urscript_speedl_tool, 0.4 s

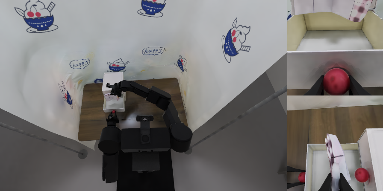R -262 1096 595, -70 72 -2, -2 1 100, 9. L -268 1269 499, -3 20 98, 100 1 3, 28. Camera 1384, 0 88 47, 100 0 0

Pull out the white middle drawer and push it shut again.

speedl(in_tool([-0.093, -0.009, 0.101, 0.02, -0.05, -0.01]), a=5) # right
rq_move(254) # right
speedl(in_tool([0.000, 0.000, 0.000, 0.00, 0.00, 0.00]), a=5) # left
rq_move(255) # left
